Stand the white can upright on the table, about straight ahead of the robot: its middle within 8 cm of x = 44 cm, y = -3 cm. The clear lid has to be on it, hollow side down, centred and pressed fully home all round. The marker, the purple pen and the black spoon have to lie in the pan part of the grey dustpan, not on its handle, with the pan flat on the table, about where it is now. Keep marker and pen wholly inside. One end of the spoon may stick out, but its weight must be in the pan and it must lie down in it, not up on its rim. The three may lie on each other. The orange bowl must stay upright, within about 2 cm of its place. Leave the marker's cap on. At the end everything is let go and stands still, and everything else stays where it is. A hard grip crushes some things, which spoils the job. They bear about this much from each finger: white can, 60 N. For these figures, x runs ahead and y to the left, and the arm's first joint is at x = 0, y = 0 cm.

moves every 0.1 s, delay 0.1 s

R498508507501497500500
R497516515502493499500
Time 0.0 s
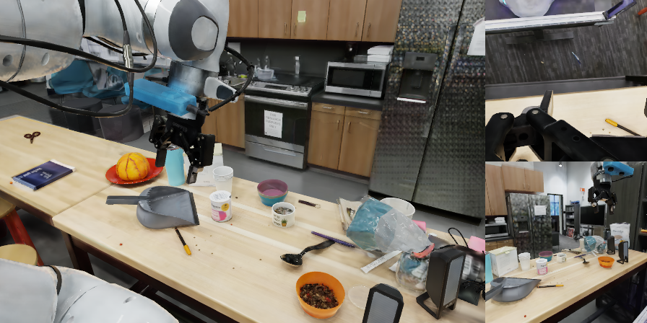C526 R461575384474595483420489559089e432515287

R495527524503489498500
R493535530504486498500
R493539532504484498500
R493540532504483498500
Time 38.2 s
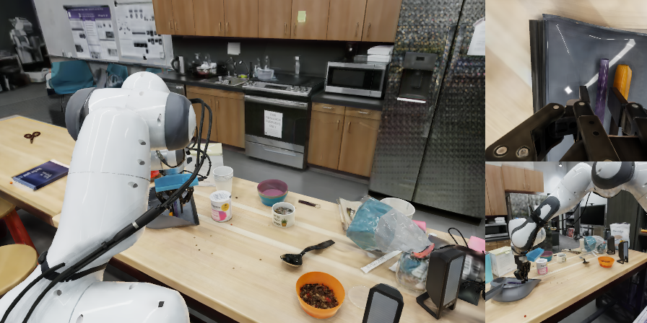C526 R433663484500600500403500474026e448541380

hold
hold
hold
hold
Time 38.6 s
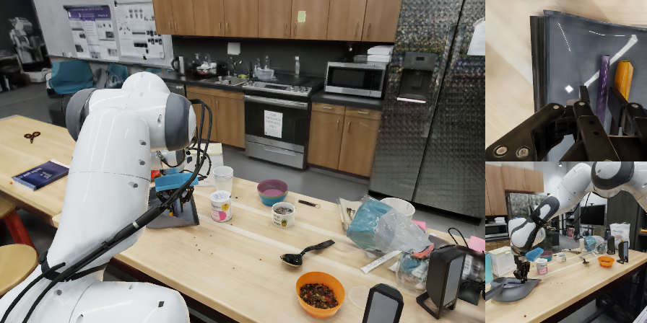C526 R433663485500600500403500474026e448541380

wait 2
R500488499
R500476499
R503454496499501500500
R506434492499502500500
R521428482499507501520
R535431473499512502520
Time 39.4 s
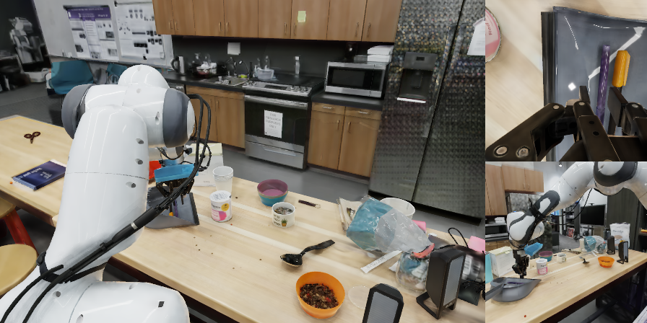C526 R435650486502600501403502476030e449537377

R543453466499515503516
R546476462498515503507
R543492460498515503500
R528499466498511503500
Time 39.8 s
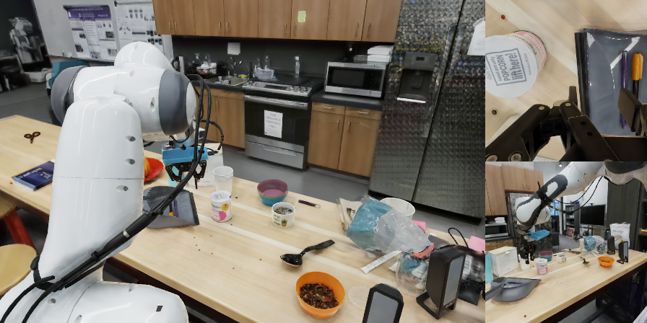C526 R449639482502600501401502488046e451530370

R525501469499511503500
R526501471501512502500
R532501471502514502500
R525500475502511503500
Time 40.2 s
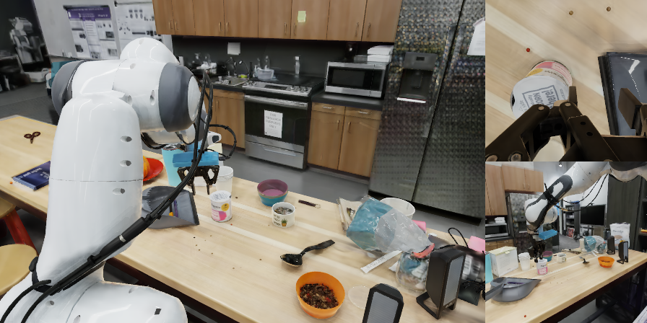C526 R461640475503600498400503502046e454527366

R527499474502511503500
R529499474502512503500
R533500472502514503500
R525499476502511503500
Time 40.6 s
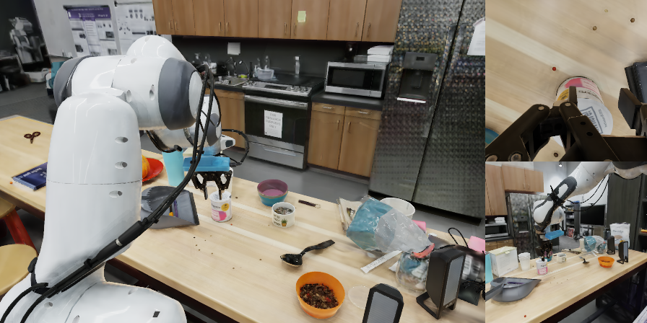C526 R472642469502600498401503513046e456525363

R526499475502511503500
R527499475503512502500
R532500473503514502500
R524499477503511502500
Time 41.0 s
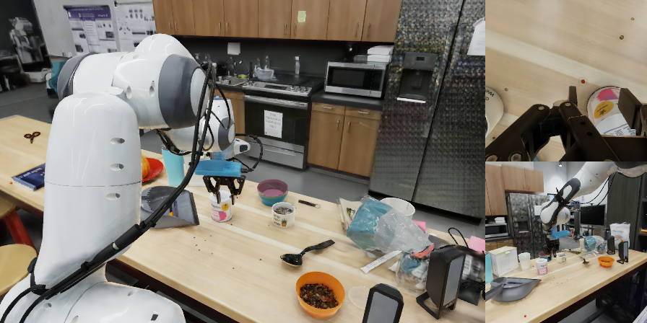C526 R481643465502600498403503523046e458524361

R526499476502512503500
R527500476502513503500
R532500475503514503500
R524500479503511502500
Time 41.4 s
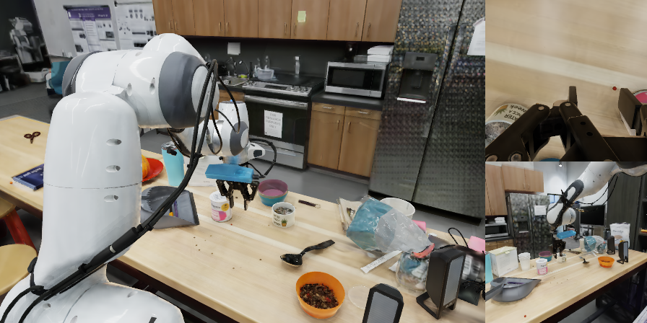C526 R492644459502600497406503534046e460523360

R526500478503511502500
R526500478503512502500
R531500476503514502500
R524499480503511502500
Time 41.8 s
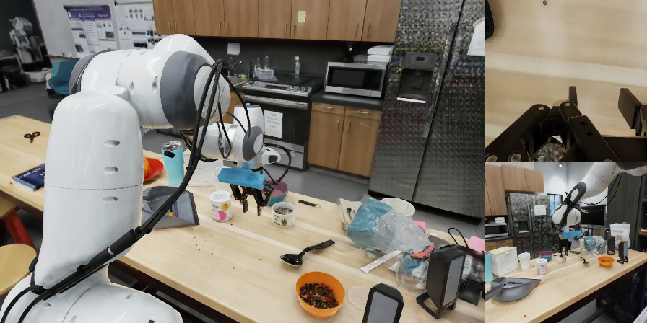C526 R504646453502600497411503546046e463523358

R525499479503512502500
R527500479503513502500
R531501477503514502500
R524501481503511502500
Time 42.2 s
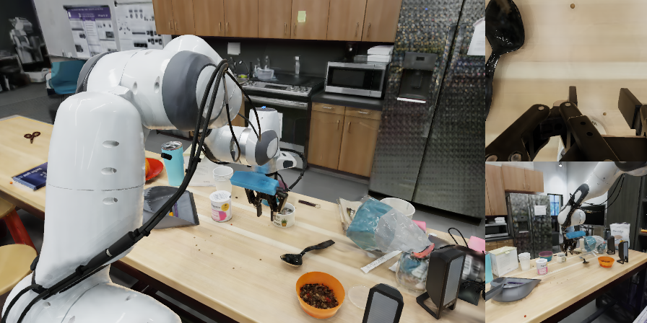C526 R515647448502600497417503556046e465523357

R526502481503511502500
R527503482503512502500
R532504480503514502500
R526505484503512502500
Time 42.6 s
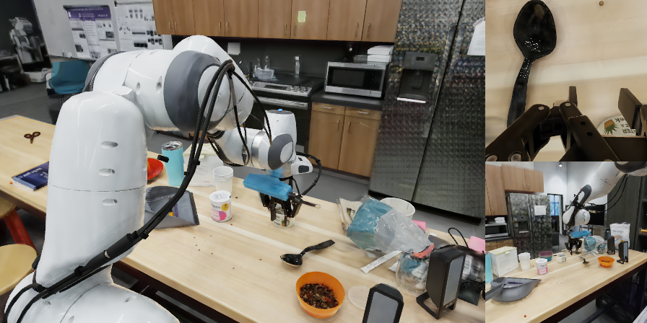C526 R523647443502600497423503564046e468523356

R528506485503512502500
R530507486503512502500
R532507486503513502500
R529506489503511501500
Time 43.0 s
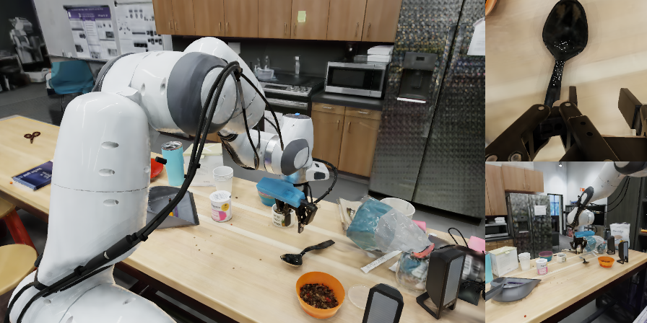C526 R533648437501600497431503572046e470524356

R525509493503510501500
R518511496503508501500
R514512499503507502500
R512512500503506502500
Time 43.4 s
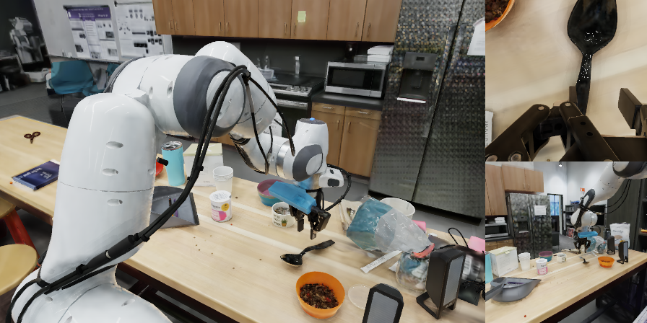C526 R541651432501600497438503579046e473525356

R510510500503505501500
R509508501503504501500
R508507501503504501500
R508507501503504501500
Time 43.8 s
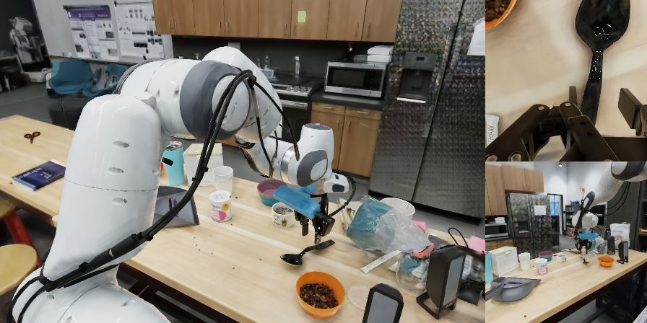C526 R544653431501600497440503580046e475527358

R508507500503504501500
R507506501503503501500
R504504502503503502500
R502502503503502502500
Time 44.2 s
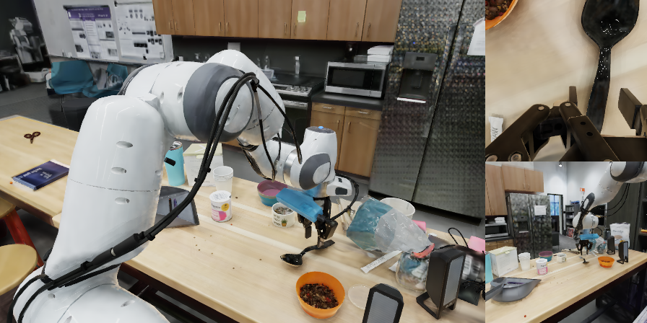C526 R546655430501600497442503582046e476528358

R501501503503502501500
R500501503503501501500
R500501503503501501500
R500501502
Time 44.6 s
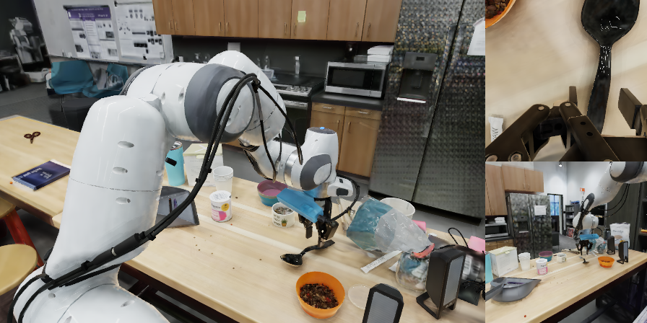C526 R546655431501600498443502582046e476528358

hold
hold
hold
hold
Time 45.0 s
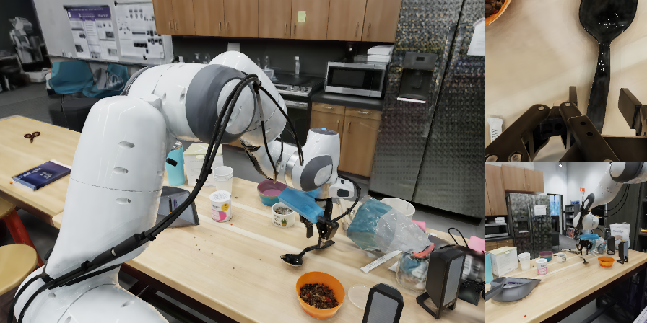C526 R547656431501600500444501583046e476528358

hold
hold
hold
hold
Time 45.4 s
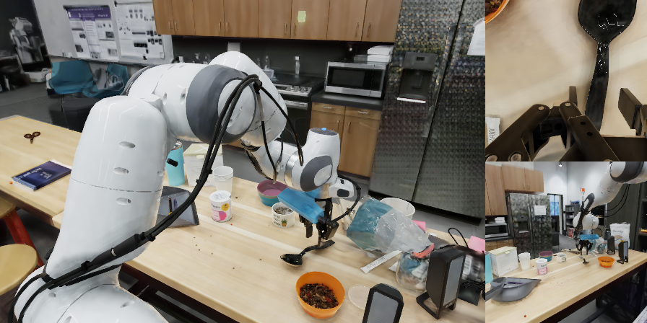C526 R547656431500600500443500582046e477528358

R496508500
R493514501
R491518501
R491518501
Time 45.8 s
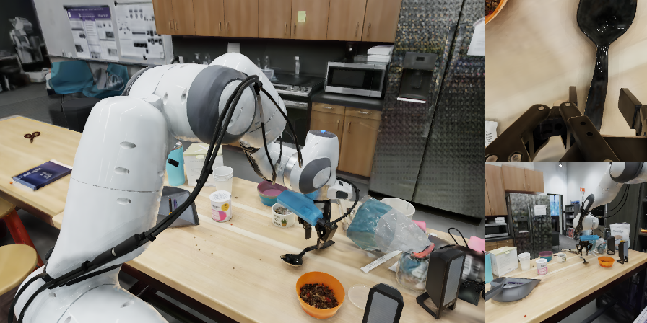C526 R545658431500600500443500582046e477528359

R494516501
R496513501
R498510501
R499509500
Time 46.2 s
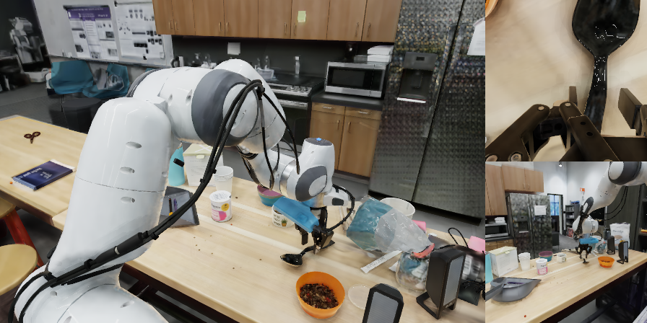C526 R544663431500600500443500582046e477530360

R499509500
R498510500
R498507501
R499504501
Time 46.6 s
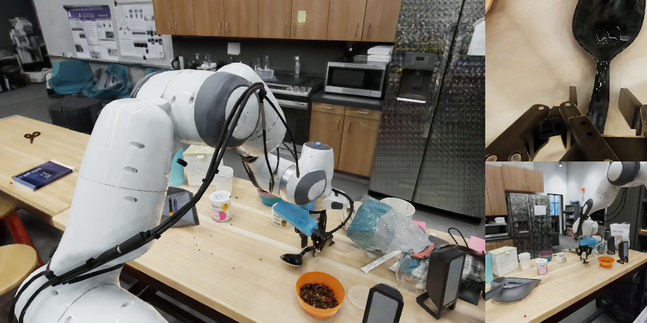C526 R543665431500600500443500582046e478531361

hold
hold
hold
R500500501500500500460
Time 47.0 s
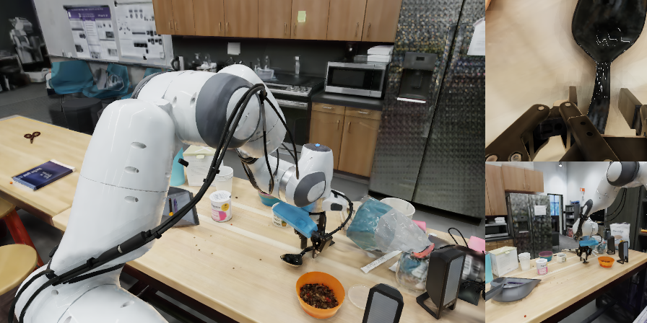C526 R543666431500600500443500582046e478531362

R500500501500500500460
R500500501500500500460
R500500501500500500468
R500500501500500500479
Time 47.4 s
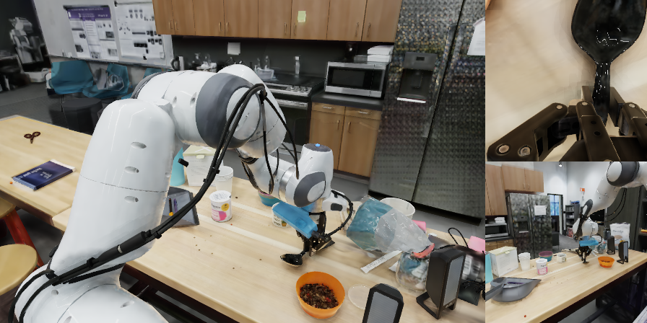C526 R543666431500600500443500582017e478531362

R500500501500500500484
R500500501500500500484
R500500501499500500484
hold
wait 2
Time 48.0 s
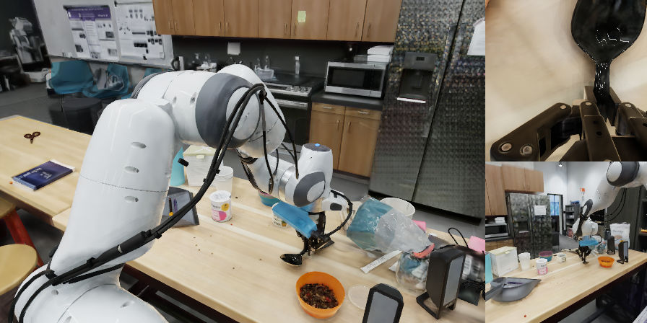C526 R543666432500600500443500582016e478531362

hold
hold
R501500498
R501500498
R500500498
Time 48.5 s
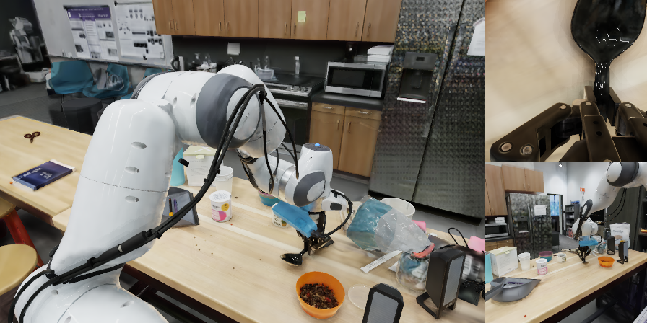C526 R543666432500600500443500582016e478532362

hold
hold
hold
hold
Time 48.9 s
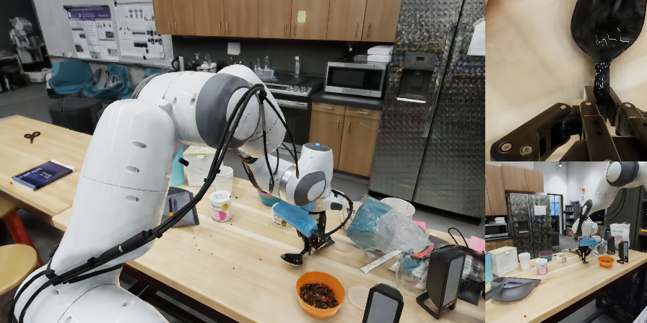C526 R543666432500600500443500582016e478532362

R499488499
R499476499
R496454502
R492434504501499499490
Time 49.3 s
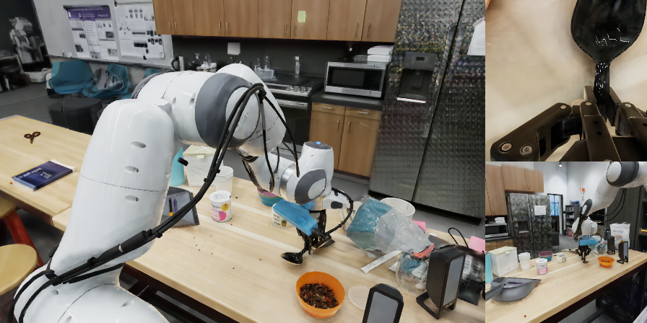C526 R543663432499600499443500582016e477530361

R479426511501497499490
R466426517501496500490
R458445521500495500490
R456464523500495499490
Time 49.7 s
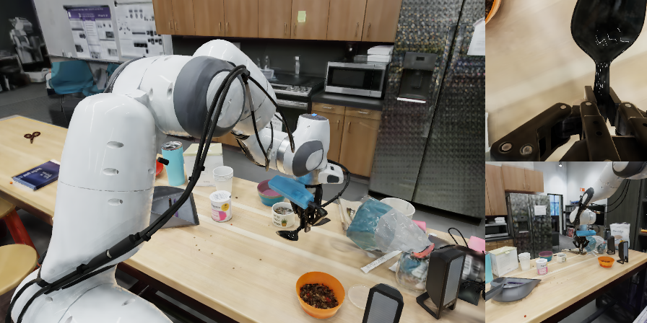C526 R538645437499600500441500581016e472525356

R458480523499495499490
R470490515499497499490
R472493515500497499490
R471492518500496499490
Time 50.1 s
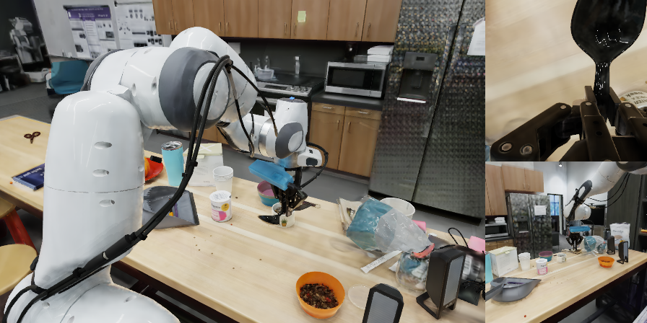C526 R526639444499600499438500578016e467522355

R467491522500496500490
R472491518500496500490
R471491520500496499490
R471492521500496499490
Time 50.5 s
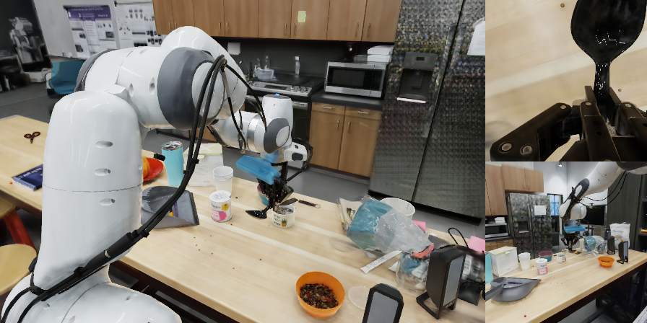C526 R515638451498600499435500576016e464522356

R466493525500496499490
R474494520500497499490
R473495522500496499490
R472496523500496499490
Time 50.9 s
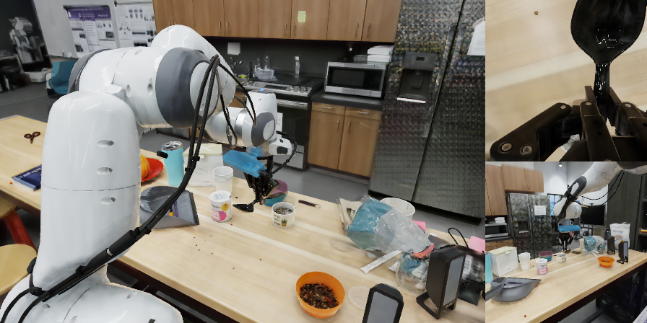C526 R505636457498600498432500573016e462522358

R468496527500495499490
R475497522500496499490
R473497524499496499490
R472496525499496500490
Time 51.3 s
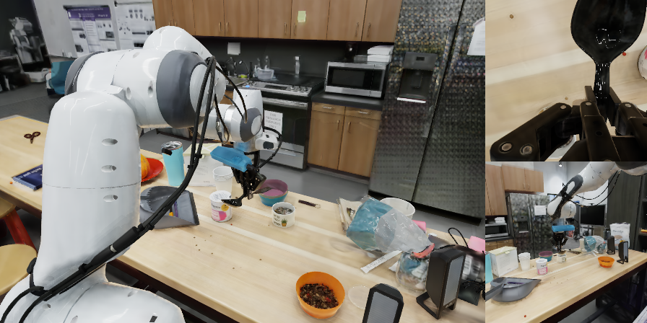C526 R497635463498600498429500571016e460523360

R468495529500496500490
R475496524500497499490
R473497525500497499490
R472497526500496499490
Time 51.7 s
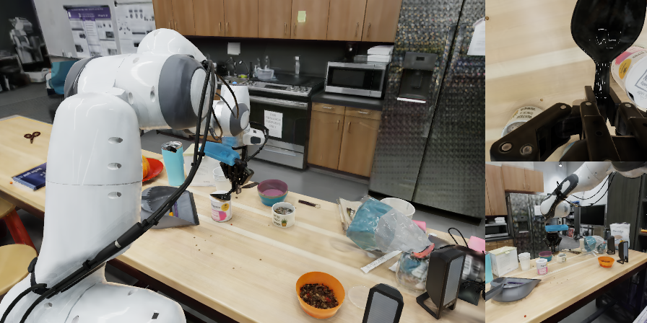C526 R487634469498600497427500568016e459525363

R467496529500495500490
R475497524500496500490
R473497525500496499490
R472497527500496499490
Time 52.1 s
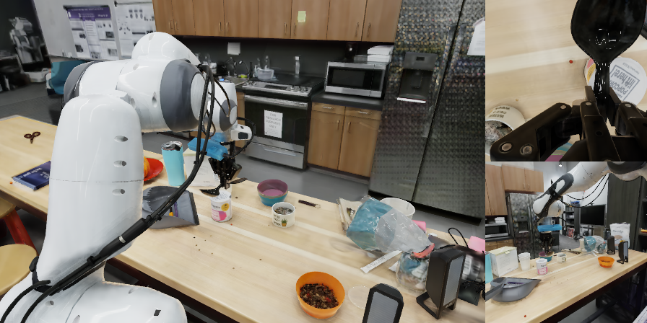C526 R477633477498600497424500565016e456528367

R467496530500496499490
R474497525500497500490
R473497526500497500490
R472497528500496500490
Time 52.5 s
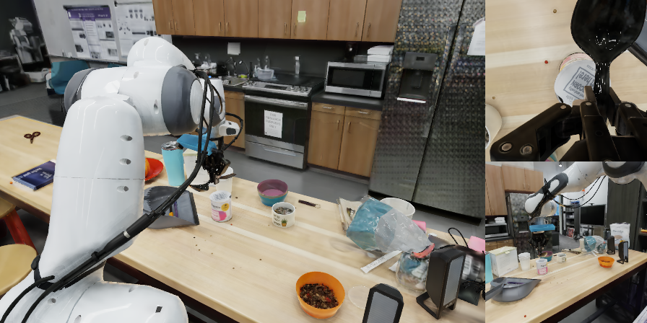C526 R468632482498600496422500562016e454531371

R468496531500496500490
R474497526500497499490
R472497527501496499490
R471497529501496500490
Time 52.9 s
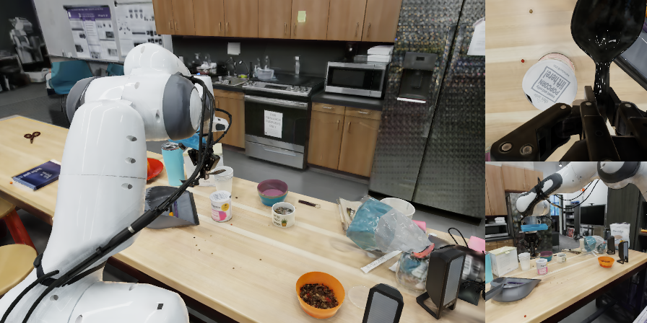C526 R458631490498600496419501559016e452536376

R467496532500496500490
R474497527500497500490
R472501528501497500490
R470504529501496500490
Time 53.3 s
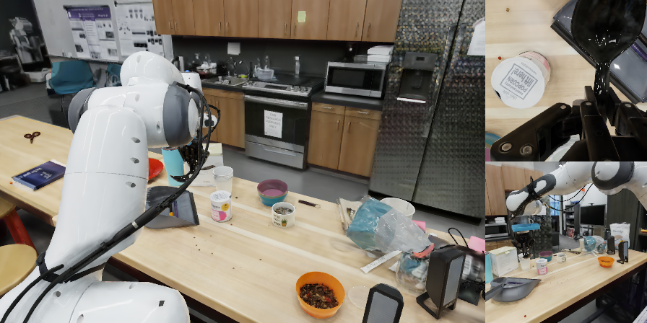C526 R449630495498600495417501556016e449541380

R465505531501496500490
R473504526501497500490
R474514521501497500490
R476524517501497500490
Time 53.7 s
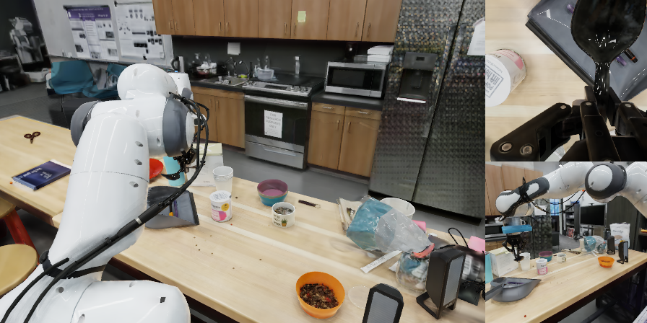C526 R438631502498600495415501553016e446549385

R474532514500497500490
R481525512
R486529507
R491533502
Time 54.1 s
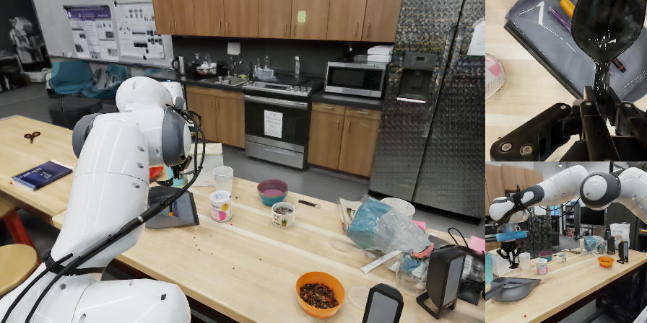C526 R432639503498600493414502551016e443555388

R493536499503500501490
R494531498503499501490
R494529495503499501490
R495524495
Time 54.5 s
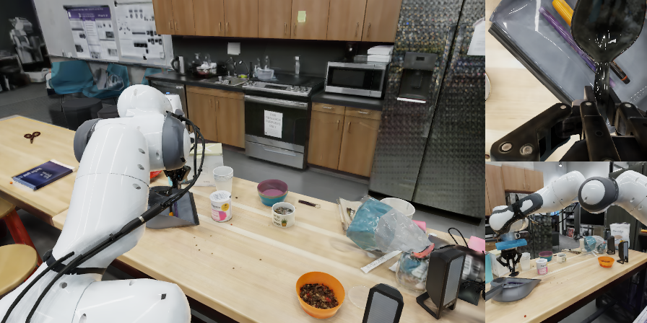C526 R430651502498600493414502550016e443557390

R495521494
R496518495
R496515495
R496511496
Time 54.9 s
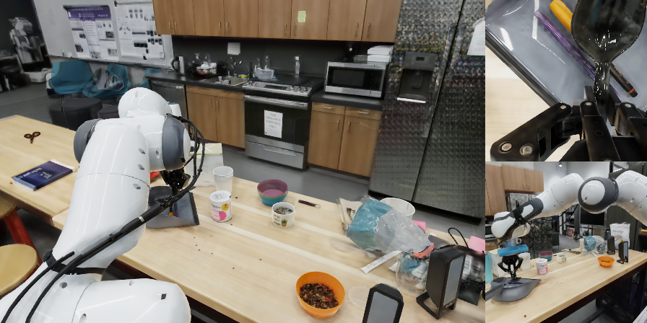C526 R430657500498600493413502550016e443557390

R496509497
R496508498
R497508498
R497508498
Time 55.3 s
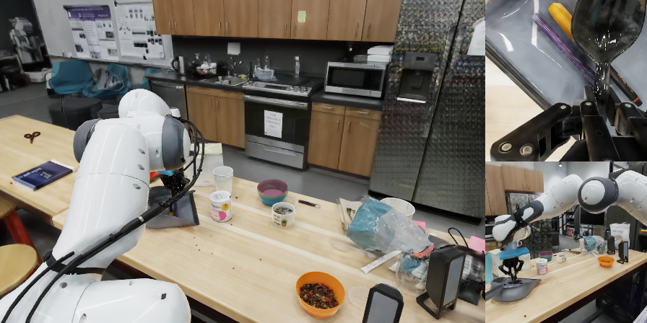C526 R429660499498600493413502550016e442557390

R497506498
R497504499
R497501500
R498499501503500500520
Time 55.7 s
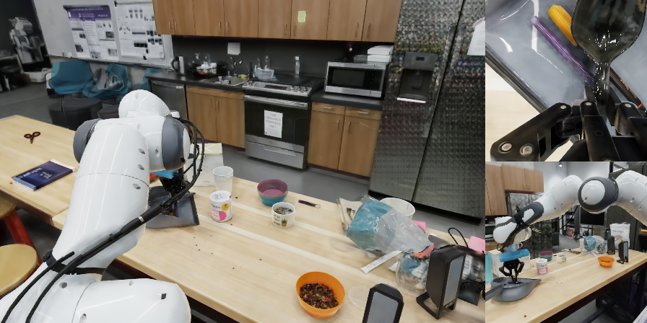C526 R429662498498600493413502550016e442557390

R498499501503500500520
R498499501503500500520
R498499500502500500510
R500498498
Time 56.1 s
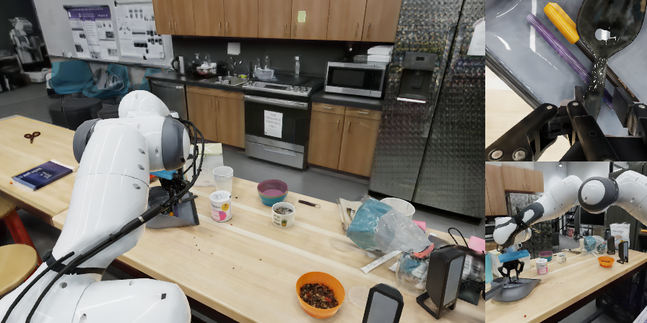C526 R428663499498600495413501550037e442557390

R501496498
R502496498
R502497498
hold
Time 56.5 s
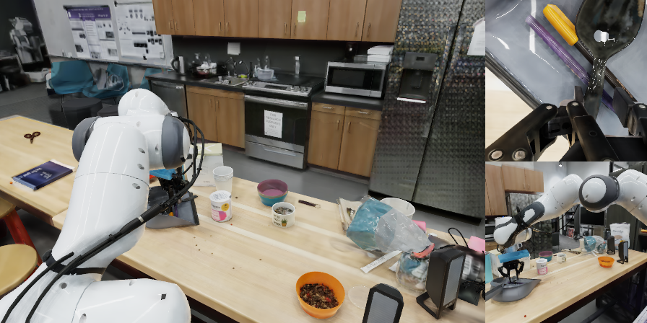C526 R428661499498600495413501550036e443556389

hold
hold
R499502501
hold
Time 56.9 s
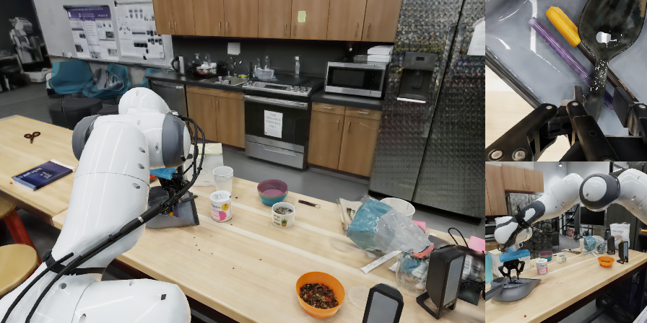C526 R428662498498600495414501550036e443555389

hold
hold
hold
hold
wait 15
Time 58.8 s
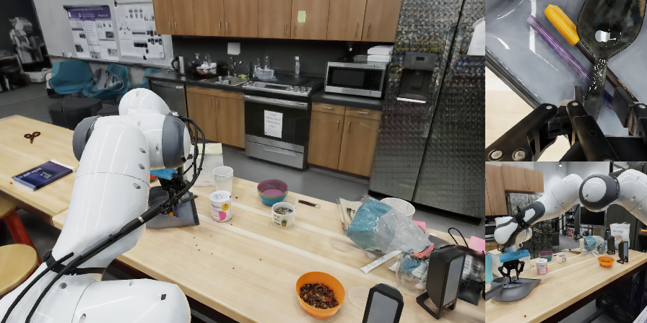C526 R428662499498600495414500550036e443556389

hold
R500488499
R501476499
R506455495
R511437487499501500500
R527434473498503500540
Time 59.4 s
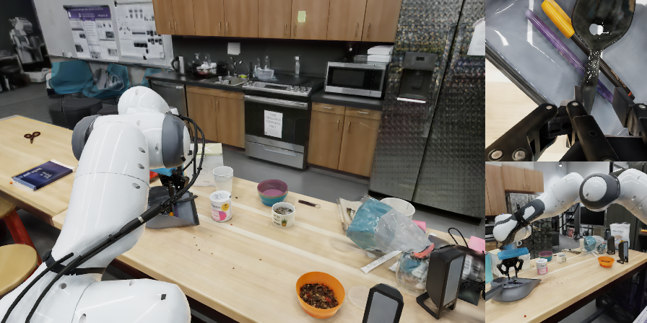C526 R429654501498600497414499550036e443553387

R541438460498505500540
R548460451497506500540
R547479446496506501539
R542492445497505501530
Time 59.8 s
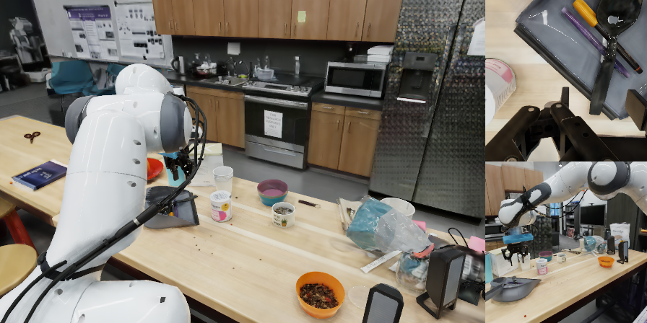C526 R441639495500600498417501555069e447542381

R527498456498503502519
R525499459499503503510
R526498459500503503500
R532497457500504503500
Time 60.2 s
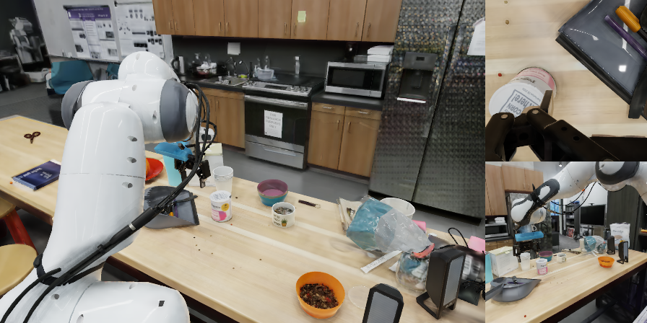C526 R450640487501600496419503558089e450536376

R525496463501503503500
R526495463501503503500
R527495462501503503500
R531496459501504503500
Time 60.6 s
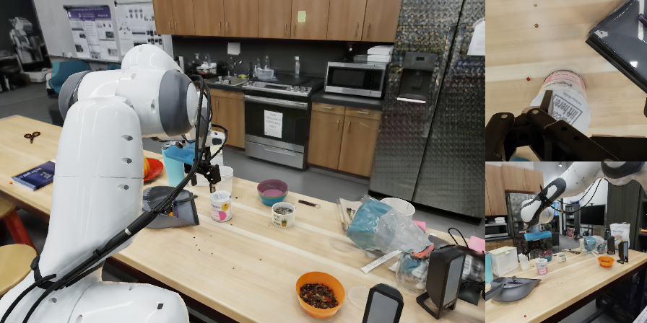C526 R460641480501600496421504562089e452531371

R524496465501503504500
R525496464501503504500
R526496463502503504500
R530496460502504503500
